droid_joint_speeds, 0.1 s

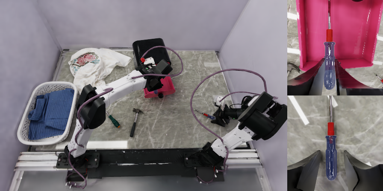R joints -47 102 51 -57 -40 -114, 220 -411 21, 33 61 -72, 88 -48 -1, 47. L joints -52 124 112 -52 -26 -63, 353 -66 142, 60 -4 -80, 24 -94 23, 19. Camera -123 9 860, 50 -2 -86, -2 -100 2

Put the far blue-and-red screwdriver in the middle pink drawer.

[0.00, 0.00, 0.00, 0.00, 0.01, 0.00, 0.43, -0.01, 0.00, 0.05, -0.05, 0.02, -0.02, 1.00]
